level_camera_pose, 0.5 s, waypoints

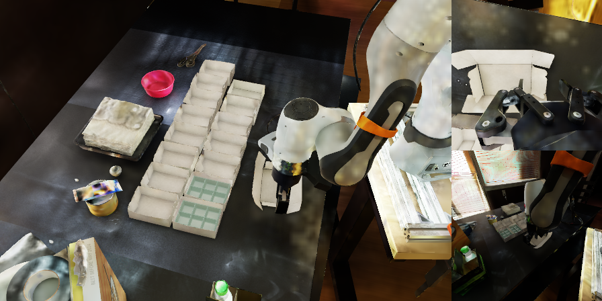R 152 872 568, -1 100 0, -15 0 -99, 72. Camera 916, 0 76 65, 100 0 0
R538718392499600500485500401072

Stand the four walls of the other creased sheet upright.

R536725392501600500486500401037
